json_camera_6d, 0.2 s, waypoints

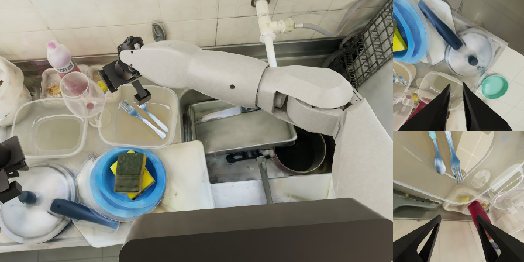R -232 -154 981, -41 15 90, -75 51 -43, 72. L -435 96 817, 7 41 91, -87 47 -15, 24. Camera 1012, 0 -30 -95
{"right": {"position": [-0.232, -0.154, 0.981], "rotation": [0.526, 0.845, 0.096, -0.745, 0.512, -0.427], "gripper": 0.072}, "left": {"position": [-0.435, 0.096, 0.817], "rotation": [0.486, 0.782, -0.390, -0.871, 0.467, -0.149], "gripper": 0.024}}

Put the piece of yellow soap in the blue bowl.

{"right": {"position": [-0.258, -0.175, 0.998], "rotation": [0.544, 0.830, 0.123, -0.720, 0.536, -0.441], "gripper": 0.064}, "left": {"position": [-0.436, 0.096, 0.817], "rotation": [0.486, 0.782, -0.390, -0.871, 0.467, -0.150], "gripper": 0.024}}
